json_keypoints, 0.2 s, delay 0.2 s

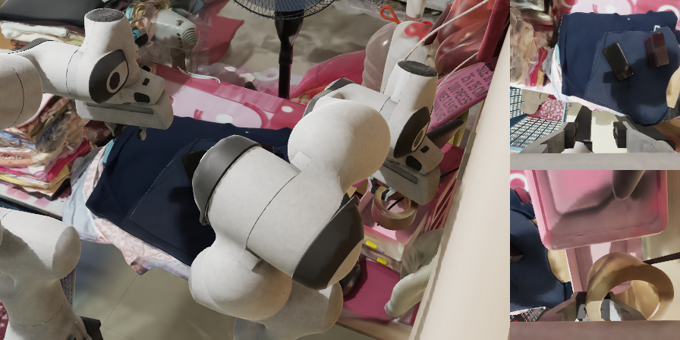R 305 -401 295, -13 7 -99, -50 -86 0, 14. L 340 137 318, -2 -2 -100, 1 -100 2, 41. Camera -580 -341 1228, 68 15 -72, 22 -98 0
{"right": {"points": [320.6, -410.0, 414.0, 314.1, -386.4, 295.3, 296.8, -416.2, 295.3]}, "left": {"points": [342.2, 139.4, 437.8, 339.8, 106.5, 318.4, 339.3, 167.9, 317.3]}}

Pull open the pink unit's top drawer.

{"right": {"points": [320.1, -408.9, 415.3, 312.3, -387.9, 296.6, 298.4, -411.9, 296.5]}, "left": {"points": [331.3, 150.2, 441.1, 330.8, 118.1, 321.2, 330.9, 181.5, 321.0]}}
